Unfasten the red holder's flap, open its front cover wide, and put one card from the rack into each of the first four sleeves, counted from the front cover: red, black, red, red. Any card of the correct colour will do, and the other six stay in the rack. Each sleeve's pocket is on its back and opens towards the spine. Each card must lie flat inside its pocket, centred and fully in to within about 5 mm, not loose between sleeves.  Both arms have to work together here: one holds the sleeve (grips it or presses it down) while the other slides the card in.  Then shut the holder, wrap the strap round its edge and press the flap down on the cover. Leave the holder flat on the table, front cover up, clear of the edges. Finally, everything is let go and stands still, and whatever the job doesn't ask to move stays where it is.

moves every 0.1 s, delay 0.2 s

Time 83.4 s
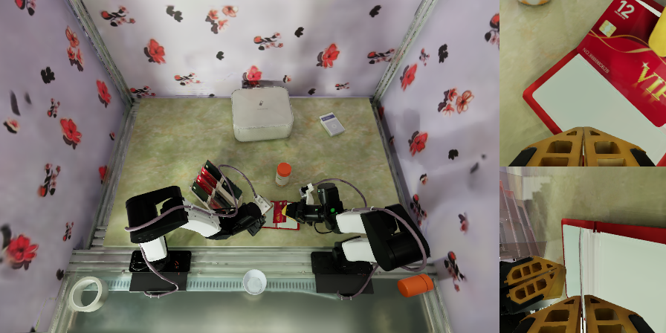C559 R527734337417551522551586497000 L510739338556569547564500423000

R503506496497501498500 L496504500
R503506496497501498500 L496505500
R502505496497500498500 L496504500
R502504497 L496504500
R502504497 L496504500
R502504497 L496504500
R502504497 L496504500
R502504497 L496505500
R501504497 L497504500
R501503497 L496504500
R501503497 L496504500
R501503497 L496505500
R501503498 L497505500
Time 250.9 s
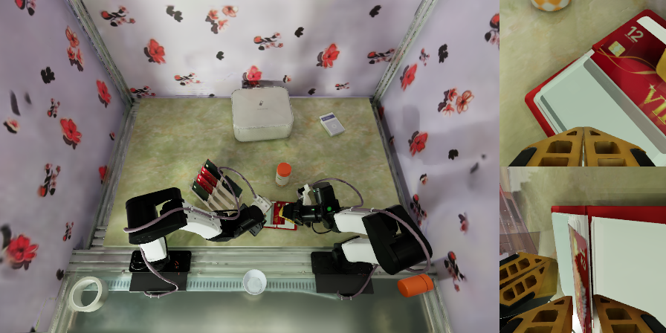C559 R525735335418556516555583491014 L509737339552567553570502429000

R513511496498497488500 L494509496498501504500
R515512496497498484500 L494509496498501504500
R517512498496498481500 L494509496498501504500
R517511499496498479500 L494509496498501504500
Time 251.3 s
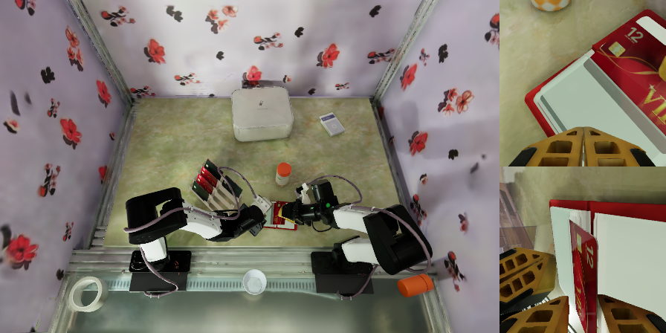C559 R526735335421561511560579493017 L509737339552567553570502429000

R515510500495499479500 L494509496498501504500
R513508499495499480500 L494509496498501504500
R509505500496499484500 L494509496498501504500
R506504502497499488500 L494509496498501504500
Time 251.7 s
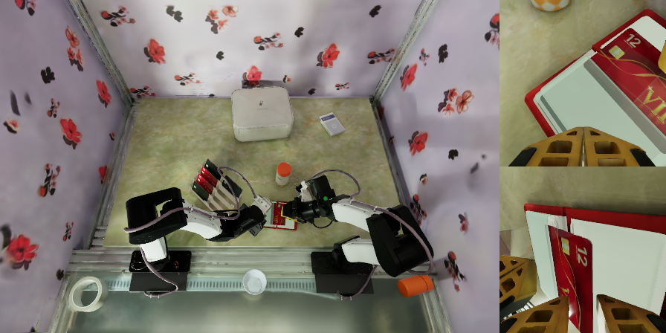C559 R528736335432573509572569491017 L509737339552567553570502429000

R502502503498499491500 L494509496498501504500
R500500504499499493500 L494509496498501504500
R500500504500499495500 L494509496498501504500
R501500504 L494509496498501504500
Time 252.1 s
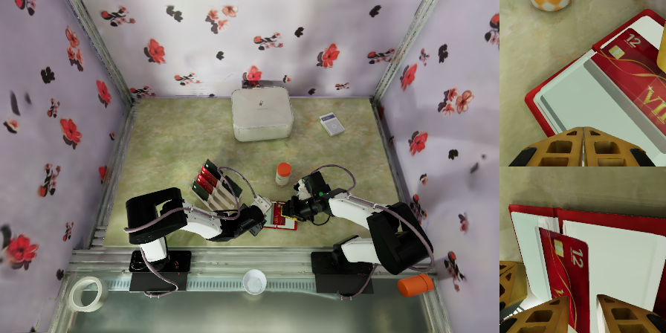C559 R529736336441580505580560491017 L509737339552567553570502429000

R501500504 L494509496498501504500
R501499504 L494509496498501504500
R501500504 L494509496498501504500
R501500504 L494509496498501504500
R500499504 L494509496498501504500
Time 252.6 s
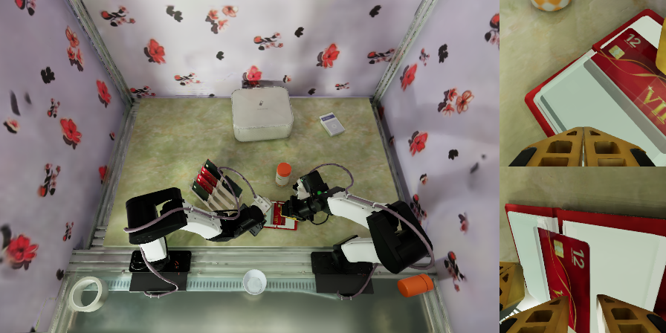C559 R529736336442581505581558491017 L509737339552567553570502429000

R500500504 L494509496498501504500
R500499503 L494509496498501504500
R500500502 L494509496498501504500
R500500502 L494509496498501504500
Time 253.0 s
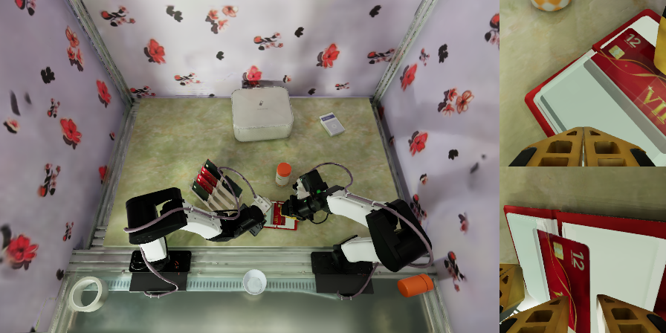C559 R529736336443582504581557491017 L509737339552567553570502429000

L494508496498501504500
L494509496498501504500
L494509496498501504500
R497501500500500499500 L494509496498501504500
R493501500500500498500 L494509496498501504500
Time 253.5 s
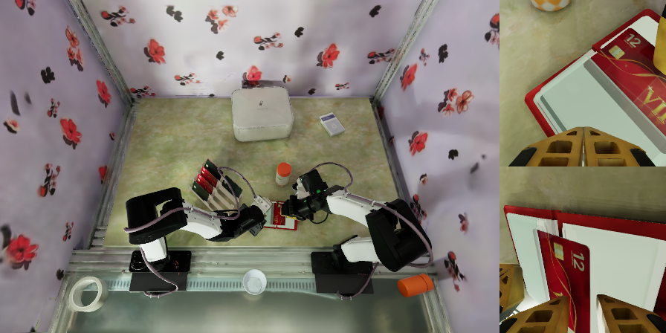C559 R529736336443582504582557491017 L509737339552567553570502429000

R490502501500501497500 L494509496498501504500
R488503501499501497500 L494509496498501504500
R487503501499502497500 L494509496498501504500
R486503500498502498500 L494508497498501504500
R485504500499502498500 L494507497498501503500
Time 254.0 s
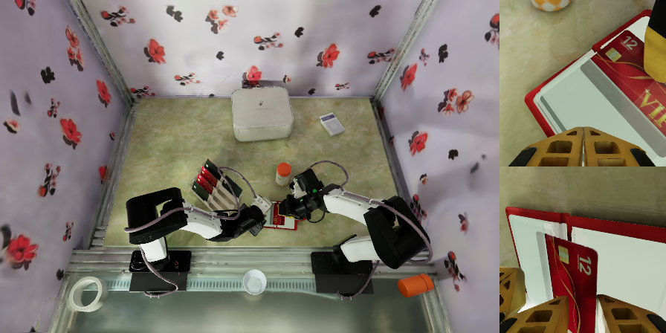C559 R526737337446584504584554493017 L509737339552567553570502429000

R485504500498502498500 L494507497498501503500
R488504499 L494507497499501503500
R490504498 L493507497498501503500
R490504498498502499500 L491506497498500503500
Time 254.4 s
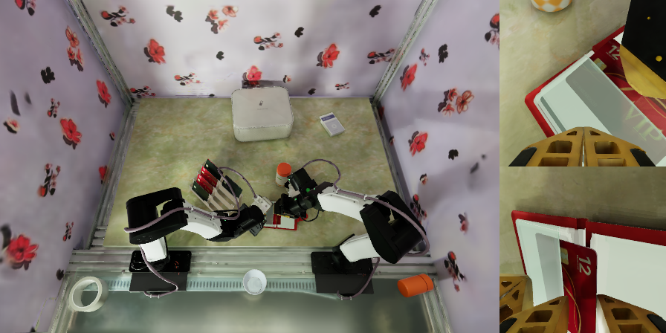C559 R522737338449586504586551493017 L509737339552567553570502429000

R490504498 L490506497498500503500
R490503498 L488506496498500503500
R492503498499502499500 L487506496498500503500
R492502498 L487506496498500503500
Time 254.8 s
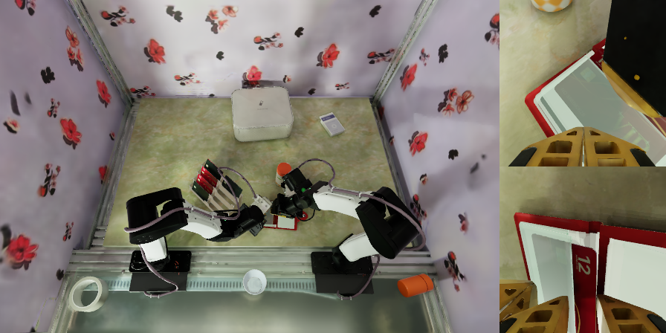C559 R520738338451587504587549493017 L509737339552567553570502429000

R491502498 L487506496498500503500
R491502498 L487506496498500504500
R491502498 L487506496498501504500
R491502498 L487506496498501504500
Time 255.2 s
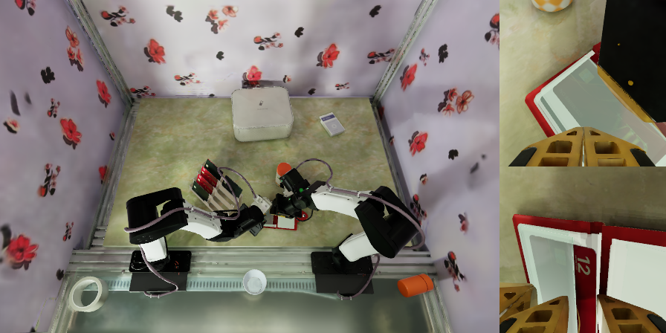C559 R520738338454589505588546492017 L509737339552567553570502429000

R492502498 L487506495498501504500
R492502498 L489506495498501504500
R492502498 L490506495498501503500
R492502498 L490505496498501503500
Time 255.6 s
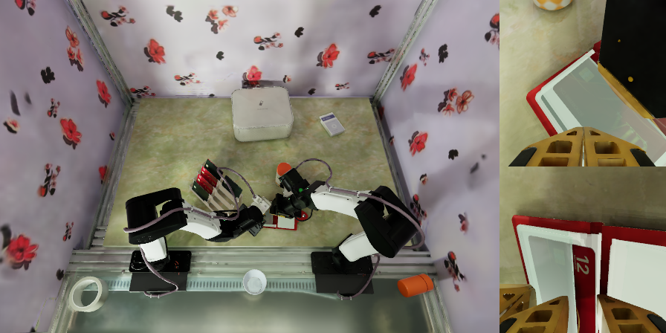C559 R520738338454589505588546491017 L509738339552567553570502429000

R492502498 L491505495498501503500
R492502498 L494505496499501503500
R492502498 L495505497499501503500
R492502498 L495505497499501503500
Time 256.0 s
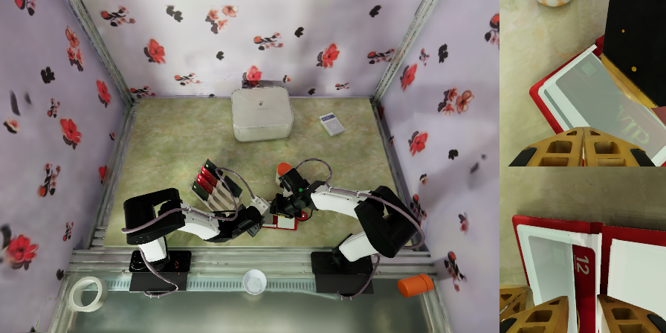C559 R520738338454589505588546492017 L508738338552567553570502429000

R493501498 L495505498499500503500
R493501498 L496505498499500503500
R494501497 L496504498499500503500
R494501497 L495504498499500503500
R495501497 L496504498499500503500
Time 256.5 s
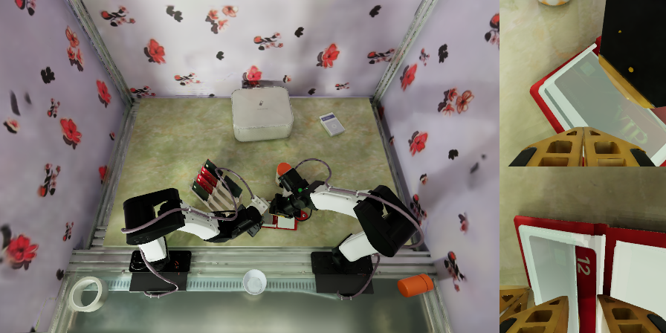C559 R519738338454589505588547492017 L507738338552567553570502429000

R496501497 L496505498
R497501498 L496505499
R498501498 L496505499
R498501498 L496505499
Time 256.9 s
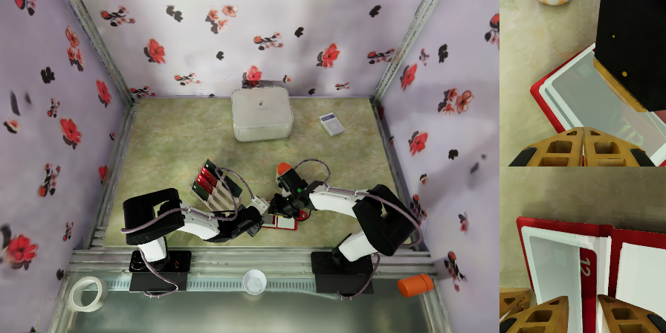C559 R518738338453588505588547491017 L507738338552567553570502429000

R499501498 L496504498
R500500498 L496505498
R500500497 L496505498
R501500497 L496504499
